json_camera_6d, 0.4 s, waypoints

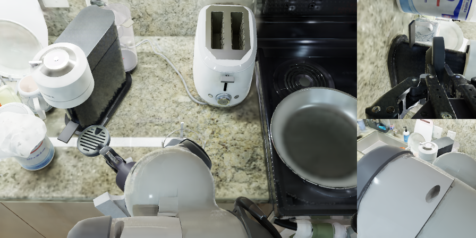R -195 81 989, -65 -43 63, -31 -60 -74, 16. Camera 1047, 0 -50 -87
{"arm": {"position": [-0.195, 0.081, 0.989], "rotation": [-0.696, 0.672, -0.254, -0.310, -0.600, -0.737], "gripper": 0.016}}

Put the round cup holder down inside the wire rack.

{"arm": {"position": [-0.038, 0.056, 0.954], "rotation": [-0.553, 0.832, -0.045, -0.747, -0.519, -0.414], "gripper": 0.000}}
